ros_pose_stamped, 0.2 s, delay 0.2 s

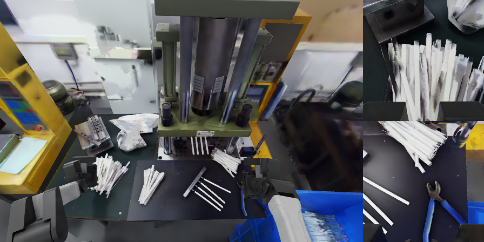R 222 -315 187, 49 0 -87, 0 -100 -1, 27. L 343 391 63, 70 4 -71, 4 -100 -1, 6. Camera -47 -7 909, 69 -4 -72, -2 -100 3
right_pose: {position: {x: 0.2223, y: -0.3155, z: 0.1874}, orientation: {x: -0.967, y: 0.002, z: -0.254, w: 0.003}}
right_gripper: {position: 0.0274}
left_pose: {position: {x: 0.3431, y: 0.3914, z: 0.0625}, orientation: {x: -0.924, y: -0.018, z: -0.381, w: 0.013}}
left_gripper: {position: 0.0059}

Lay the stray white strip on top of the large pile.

right_pose: {position: {x: 0.2223, y: -0.3153, z: 0.1873}, orientation: {x: -0.967, y: 0.002, z: -0.254, w: 0.003}}
right_gripper: {position: 0.0271}
left_pose: {position: {x: 0.3392, y: 0.3885, z: 0.0575}, orientation: {x: -0.927, y: -0.021, z: -0.374, w: 0.009}}
left_gripper: {position: 0.0000}
